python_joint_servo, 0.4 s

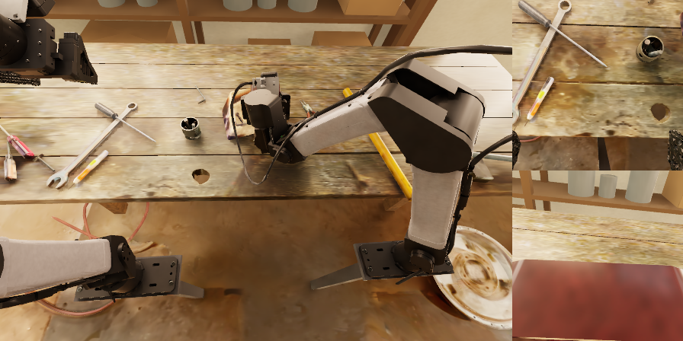R joints 49 120 63 39 52 10, 431 -16 127, 98 -8 -19, -6 -99 8, 79. L joints 11 76 98 -84 7 10, 273 346 312, 46 -2 -89, -2 -100 1, 94. Camera -70 56 560, 51 -6 -86, -7 -100 3
right.servo_j([0.858, 2.101, 1.102, 0.689, 0.903, 0.173])
right.gripper.move(0.079)
left.servo_j([0.200, 1.333, 1.707, -1.468, 0.120, 0.179])
left.gripper.move(0.094)

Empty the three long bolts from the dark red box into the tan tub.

right.servo_j([0.902, 1.974, 1.326, -0.243, 0.993, 0.733])
right.gripper.move(0.038)
